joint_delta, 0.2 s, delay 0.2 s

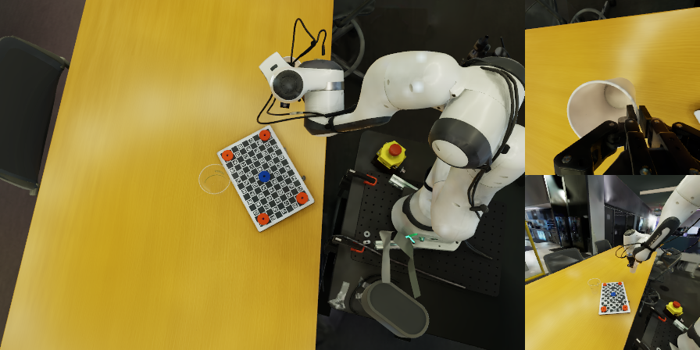R joints 4 3 -25 -138 -47 148 9, 487 -244 172, 8 -47 -88, -14 87 -48, 7. Camera 370 421 1404, 8 -29 -95, -96 -29 0

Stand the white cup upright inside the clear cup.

R551474553524541399546499
